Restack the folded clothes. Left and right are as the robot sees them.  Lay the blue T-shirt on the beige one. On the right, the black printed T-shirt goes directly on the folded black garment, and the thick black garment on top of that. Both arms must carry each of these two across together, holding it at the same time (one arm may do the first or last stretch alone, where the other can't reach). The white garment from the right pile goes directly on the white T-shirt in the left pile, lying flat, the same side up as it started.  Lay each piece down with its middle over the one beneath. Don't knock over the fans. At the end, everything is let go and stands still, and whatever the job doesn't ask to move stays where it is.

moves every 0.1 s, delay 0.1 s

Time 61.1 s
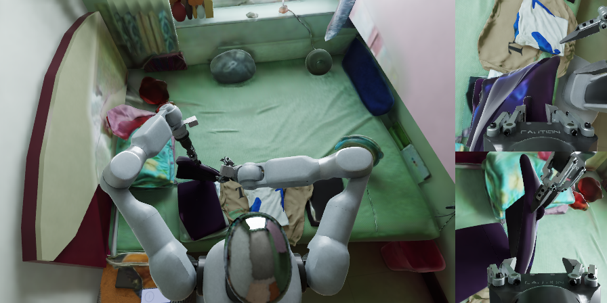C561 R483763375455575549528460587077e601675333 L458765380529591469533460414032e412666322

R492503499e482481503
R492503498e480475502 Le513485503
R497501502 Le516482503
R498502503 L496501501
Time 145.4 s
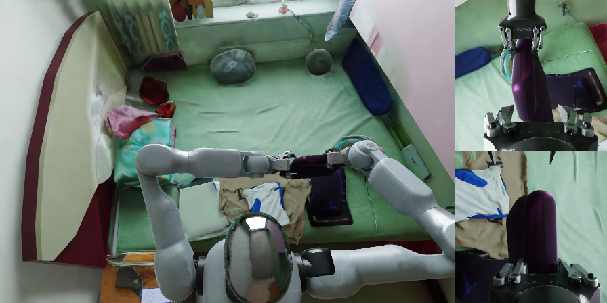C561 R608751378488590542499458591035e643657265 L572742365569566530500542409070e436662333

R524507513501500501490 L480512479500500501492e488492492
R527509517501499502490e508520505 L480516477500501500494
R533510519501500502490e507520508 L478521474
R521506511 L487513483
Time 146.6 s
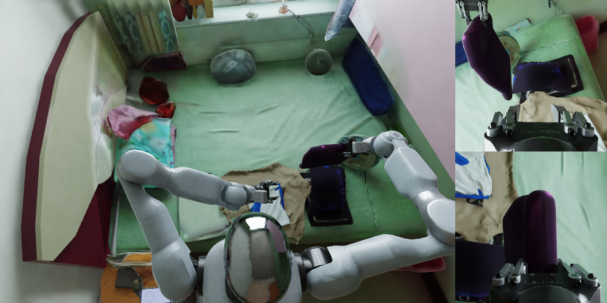C561 R634759398478586546496452588035e643664279 L552759342568566531500542409051e423664328

R525511508500501501490 L493519485497499501500
R525514511 L493525486497498501500
R529517510500501501490 L493528482496499502500
R525519505 L498529487496498502495
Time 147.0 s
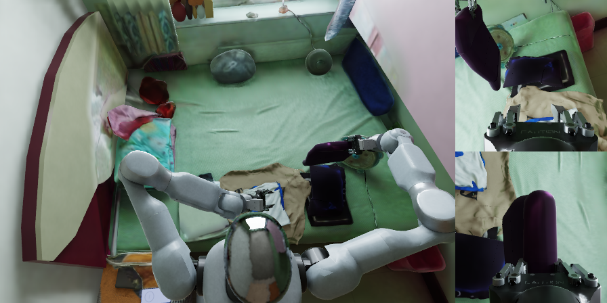C561 R642763404475585547496451587035e641667286 L549768336567568530501539408051e423670330

R521522501500501500490 L502533490495497502495
R518523499e503518506 L503534492495497502500
R514525493500501501490e507519496 L505533496495497502500
R510527487501501501490 L507535497494496503500e514533510
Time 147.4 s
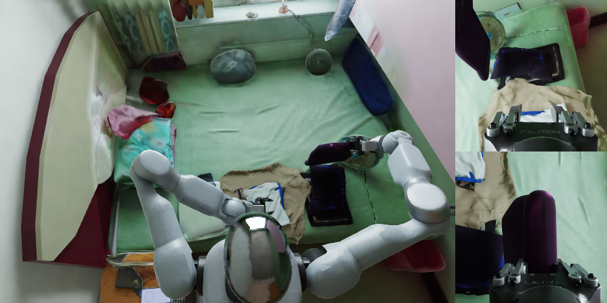C561 R647770406475584548496450586035e641671291 L550781331565572527503532405047e429679335

R509531482501502500490 L508536499494496503500e513536509
R506521486 L506521500497497501500
R505522481500501500490 L505521501497497502494
R506527477 L507530498495497502494
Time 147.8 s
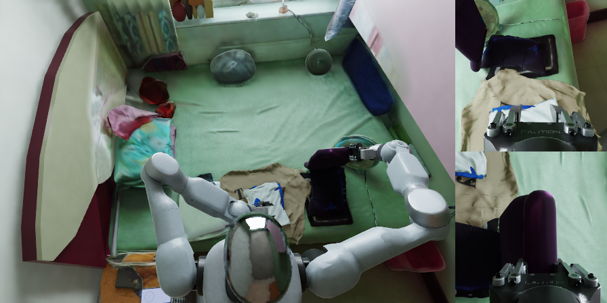C561 R648778403474582551497447585035e643676289 L552793329561575524507525403046e434690338

R506534471500501500490 L508536498495496503500
R504523480e509516481 L503523501497497502500e505524501
R504522479501501500490e509517477 L504522500497498502500e502526499
R503524477503501500490 L507529499495496502500
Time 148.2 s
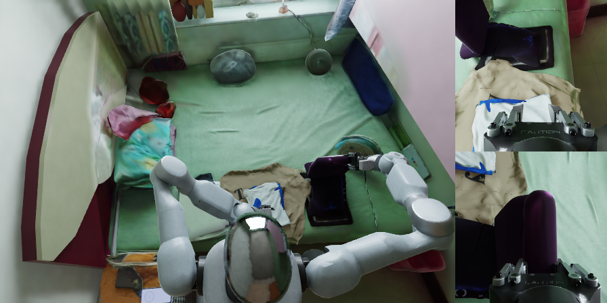C561 R649787396474581553497445583035e646680283 L555804327558578521510519402042e439700339

R504532468502501500490 L509535497494496502500
R504523476 L505522501497497501500
R504526474499501500490 L504523501497497502494e504522497
R504532470501501500490 L506531498495497503494e507530495
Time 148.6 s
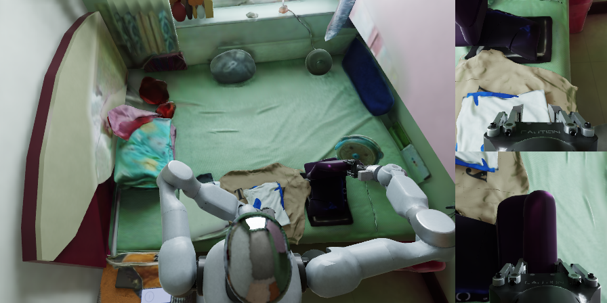C561 R649793391474578557497440580035e648684276 L558814326556581519513513402042e442708339

R504537465501501500490 L508536497494496503500
R504526473 L505521502497497501500
R503524476501500499490e503511486 L504521501497498501500
R503526475504500499490e503512486 L505529500496497502500
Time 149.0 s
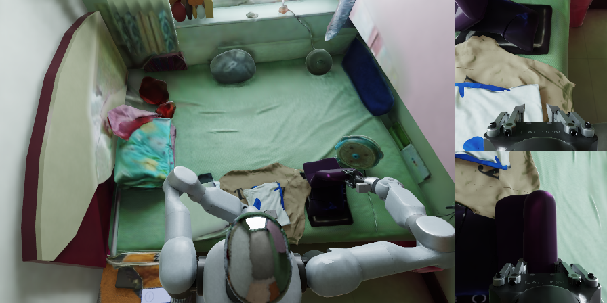C561 R650804382474575560497437577035e649687272 L560826324553584515517506402037e445720337

R505535465503502500490 L506535497496497502500e508531490
R505524475 L503522500498498501500e501523491
R505524474502500499490 L501520502498498501500
R505527473506500499490 L502524504498498501500
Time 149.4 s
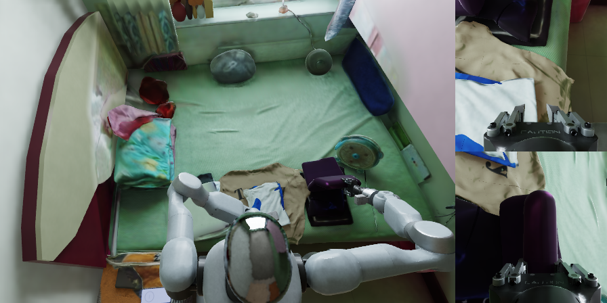C561 R649812375473570566498431572035e650691271 L562837323551585512520502402037e448729334

R506537463504501499490 L502530500498498502500
R506528470 L501520501e501518491
R505532466500499498490 L500514502e497516491
R504535464504499498490 L500515502
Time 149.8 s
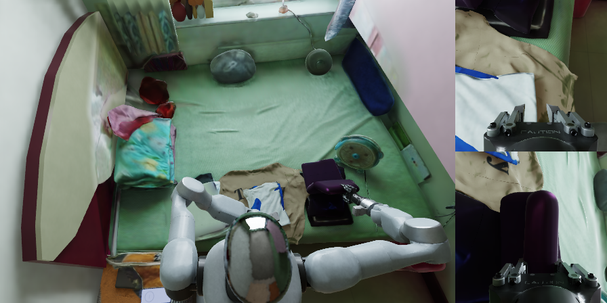C561 R650819370474561574500423564035e649694276 L563846322550586511521500402037e450735332

R504543456503499498490e494528516 L499518502
R503537460498499498490e497521506 L499512501
R501543455496498497490 L499508501
R500549450497497497490 L500506502e496509494
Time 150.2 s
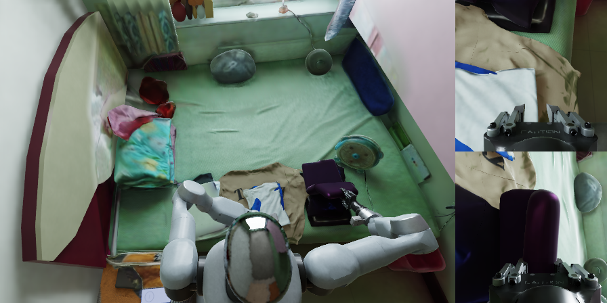C561 R651823367474550583502415552035e647701282 L563851323549586511522500402037e451738330

R500555444495497497490 L499507500e495510493
R500500500500500500500 L500500500
R500500500500500500500 L500500500
R500501496
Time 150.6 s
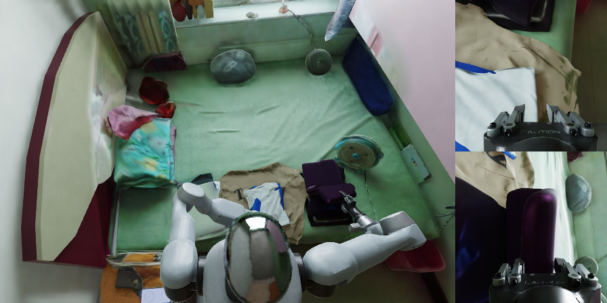C561 R652825365475540588504409542040e644709286 L564852322549586511522500402037e450741328

R503513481496499498505
R503512483495499498506
R503511484495499498505
R503507487496499498500
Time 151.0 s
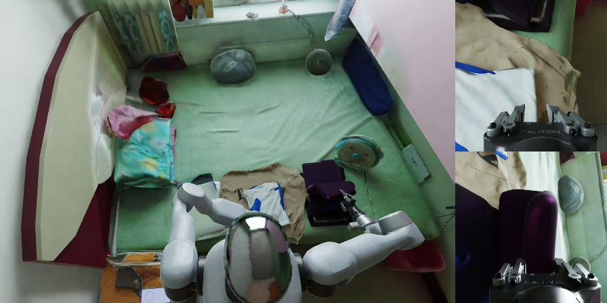C561 R651824365475538589505409540041e644710286 L564852322550586511522500402037e450741328

R503506489497499498500
R503506490497499498500
R503506490497499498500
R504506490497500498500
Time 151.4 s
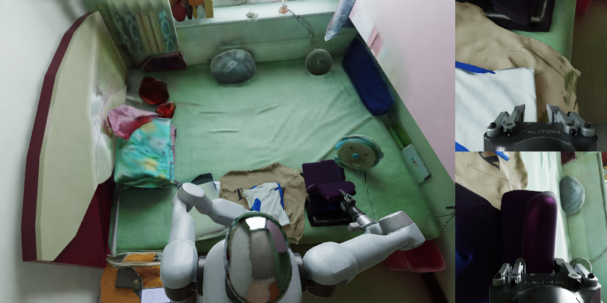C561 R651825365474538589504409541042e644710286 L564852322549586511522500402037e450741328

R503505493
R501503495
R501503496
R501503496
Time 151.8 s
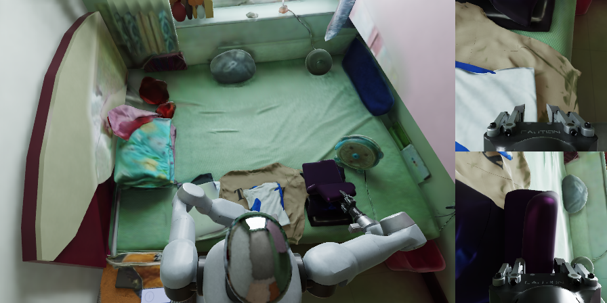C561 R652825363475540588503409542043e644709285 L564852322549586511522500402037e450741328

R501503497
R501503497
R501503497499499500460
R501503497499499500460
R501503497499500499460
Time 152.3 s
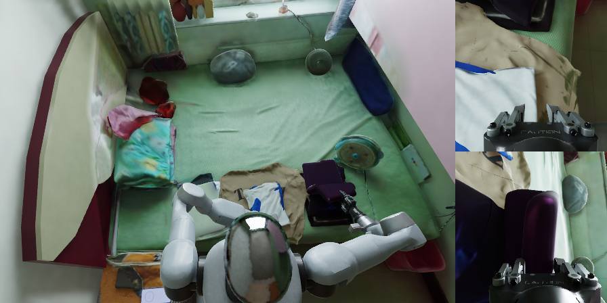C561 R652825363475540588504409542043e644709285 L564852322549586511522500402037e450741328

R500503497
R500503497
R501503497
R501503497
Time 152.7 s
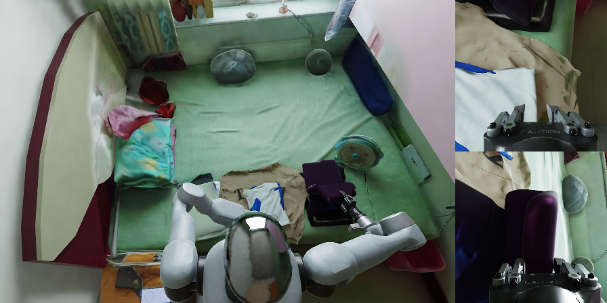C561 R652825363475540588503409542043e644709285 L564852322549586511522500402037e450741328

R501503497
R501503497
R501503497
R501503497
R501503497
R501503497
R500502496
R500502495499499499490
R499501492500497498490
R498499490500496497490
R499501488500497498490
R498502489
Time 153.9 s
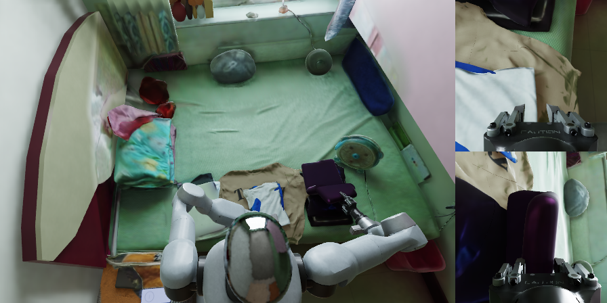C561 R651825361473540588500409541041e645709285 L564852322549586511522500402037e450741328

R499504489500499499461
R498505489499499499461
R498505488499499499461
R498505488
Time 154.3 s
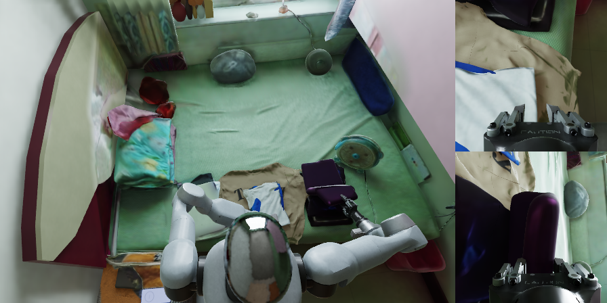C561 R652825358473540588499409541040e645709284 L564852322549586511522500402037e450741328

R499507488
R499506490
R499506492
R500506493
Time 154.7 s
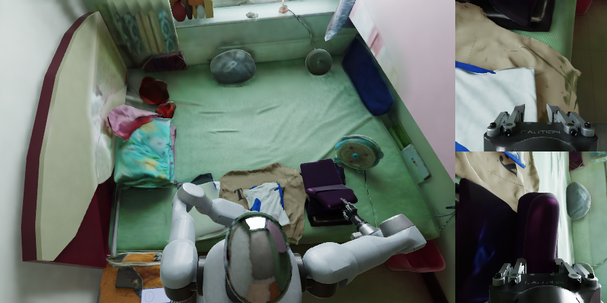C561 R651828353472540587498409541039e645711284 L564852322549586511522500402037e450741328

R500506493e500506494
R501506494e501506493
R502504495501501500466
R503504495501500500466
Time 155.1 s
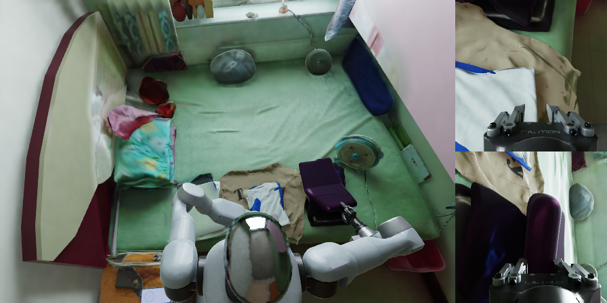C561 R650831350472541587498409542036e644714283 L564852322549586511522500402037e450741328

R503505495501500500466
R503505495
R503505496
R503505497e500506494
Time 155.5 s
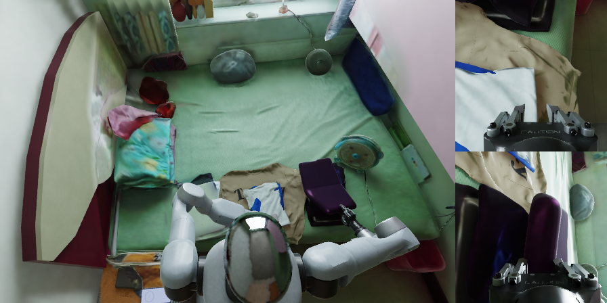C561 R650834348472540587499409542036e643717283 L564852322549586511522500402037e450741328

R503506497e500506493
R504506497
R504506497
R504505497
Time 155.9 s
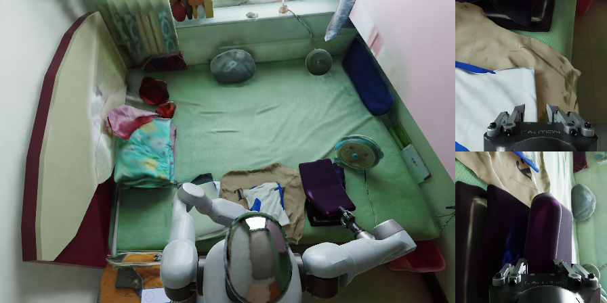C561 R650838346471541587499409542036e642721282 L564852322549586511522500402037e450741328

R503505498
R503506499
R504506499e499507494
R504506500e499507492
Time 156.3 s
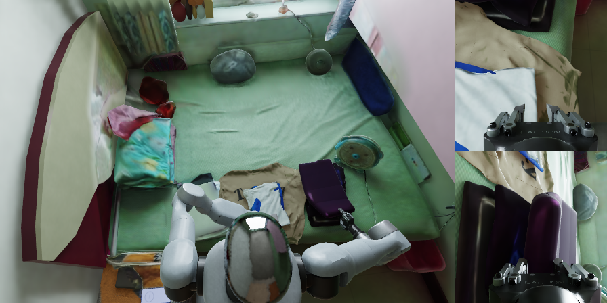C561 R650841345472541587499409542036e641725282 L564852322549586511522500402037e450741328

R504505500
R504505500
R504503500
R504503500
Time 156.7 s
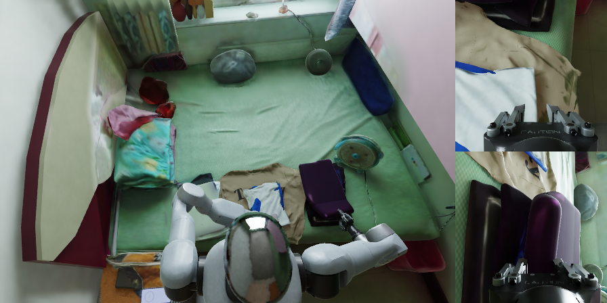C561 R650844344471540587499409542036e640729280 L564852322549586511522500402037e450741328

R504504500
R503505499e500503494
R503504499e501502493
R504504499
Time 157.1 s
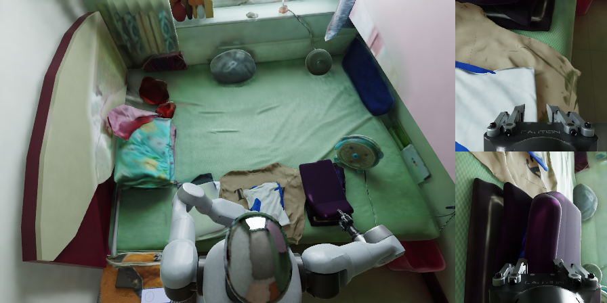C561 R650846344472539587499409541036e639731279 L564852322549586511522500402037e450741328

R503503499
R503502498
R502502498
R502502498
